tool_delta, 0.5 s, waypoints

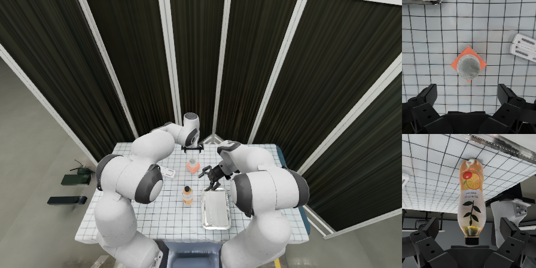R 22 963 455, -77 55 -32, 39 0 -92, 85. L -42 921 659, 0 100 1, -100 0 -1, 85. Camera 1138, 1 75 67, 100 -1 0

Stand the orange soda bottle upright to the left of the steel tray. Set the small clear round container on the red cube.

R496504498500500501499 L502500502500502499499
